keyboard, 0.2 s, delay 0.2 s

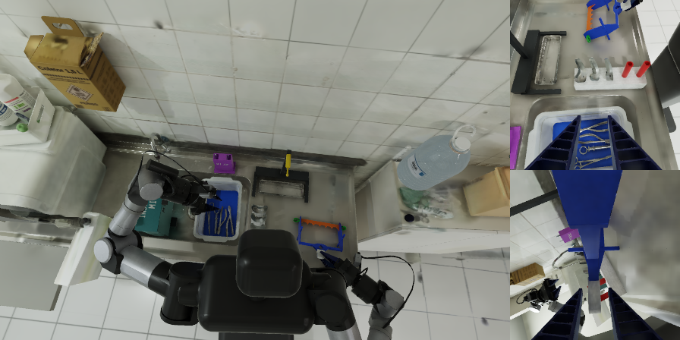R 286 1112 60, -68 26 69, -7 91 -41, 31. L -131 957 235, 73 68 -11, -14 -1 -99, 33. Camera 1326, 1 93 37, 100 -1 0

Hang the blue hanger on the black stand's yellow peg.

R> x31
